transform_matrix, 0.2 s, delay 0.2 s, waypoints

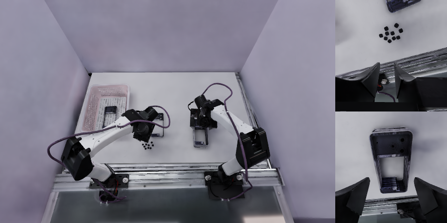R 264 -207 94, 26 -6 -96, -11 -99 3, 91. L 184 118 120, 20 -7 -98, -35 -94 -1, 31. Camera -158 5 961, 52 -2 -85, -3 -100 1
right matrix: 0.960 -0.111 0.255 0.264 -0.099 -0.993 -0.060 -0.207 0.260 0.032 -0.965 0.094; gripper: 0.091
left matrix: 0.914 -0.354 0.197 0.184 -0.348 -0.935 -0.066 0.118 0.207 -0.008 -0.978 0.120; gripper: 0.031

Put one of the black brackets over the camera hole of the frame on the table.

right matrix: 0.962 -0.063 0.265 0.267 -0.061 -0.998 -0.016 -0.209 0.266 -0.001 -0.964 0.073; gripper: 0.092
left matrix: 0.912 -0.335 0.236 0.188 -0.323 -0.942 -0.090 0.111 0.252 0.006 -0.968 0.056; gripper: 0.030
